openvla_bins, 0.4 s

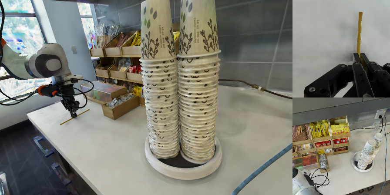R -375 91 740, 10 92 38, -84 -13 53, 8. Camera 341, -11 -92 -38

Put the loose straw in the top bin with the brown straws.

128 128 128 128 128 128 15
